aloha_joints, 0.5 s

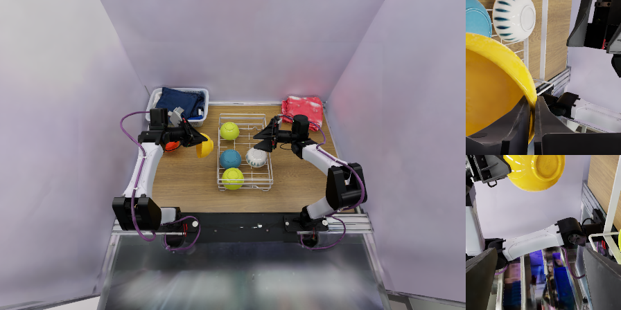R joints 12 88 53 17 -67 73, 307 -66 248, 18 98 -12, -3 -12 -99, 70. L joints -1 75 71 -41 48 -41, 299 161 279, 46 -75 -48, 6 -51 86, 6. Camera -165 49 952, 49 -1 -87, -1 -100 1
[-0.011, 1.303, 1.243, -0.720, 0.843, -0.708, 0.07, 0.204, 1.537, 0.917, 0.302, -1.162, 1.273, 0.82]

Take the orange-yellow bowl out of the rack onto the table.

[0.077, 1.295, 1.347, -1.100, 0.451, -0.398, 0.00, 0.116, 1.469, 0.880, 0.231, -1.227, 1.230, 0.82]
